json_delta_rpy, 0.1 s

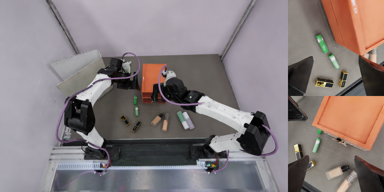R 281 -33 198, 68 46 -57, 37 -89 -27, 85. L 359 126 155, 36 -50 -79, -34 -86 39, 85. Camera -155 30 924, 51 3 -86, -1 -100 -4

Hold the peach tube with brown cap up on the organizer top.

{"right": {"position": {"x": -4.2, "y": -1.7, "z": -4.0}, "rotation": {"roll": -0.1, "pitch": 1.8, "yaw": -0.6}, "grip": 0.67}}
